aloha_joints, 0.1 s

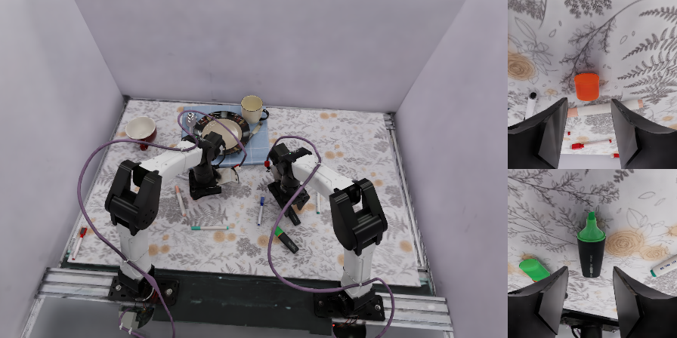R joints 31 113 82 -59 -1 0, 281 -132 36, -1 0 -100, 53 -85 0, 46. L joints -24 114 83 -61 -1 54, 324 194 36, -2 2 -100, -97 -22 1, 46. Camera -132 -20 943, 53 2 -85, 7 -100 1
[-0.416, 1.985, 1.446, -1.058, -0.010, 0.939, 0.51, 0.544, 1.977, 1.437, -1.036, -0.015, -0.006, 0.51]

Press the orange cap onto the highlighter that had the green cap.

[-0.410, 2.035, 1.404, -0.965, -0.005, 0.918, 0.52, 0.541, 2.005, 1.360, -0.950, -0.015, -0.001, 0.52]
